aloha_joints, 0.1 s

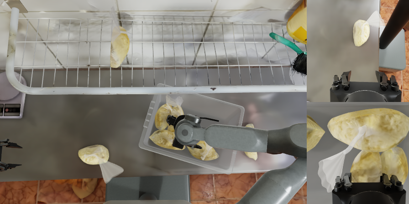R joints 31 42 -90 122 -29 -14 -63, 413 -133 23, 35 1 -94, 27 96 11, 59. L joints 43 39 17 -103 -50 -19 68, 232 473 213, -1 -42 -91, -99 -12 6, 63. Camera 163 -5 1158, 28 -2 -96, 0 -100 2
[0.752, 0.672, 0.290, -1.803, -0.866, -0.329, 1.194, 0.71, 0.540, 0.728, -1.567, 2.130, -0.509, -0.240, -1.103, 0.66]

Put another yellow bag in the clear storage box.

[0.752, 0.672, 0.290, -1.803, -0.866, -0.329, 1.194, 0.72, 0.539, 0.738, -1.569, 2.127, -0.510, -0.247, -1.110, 0.78]
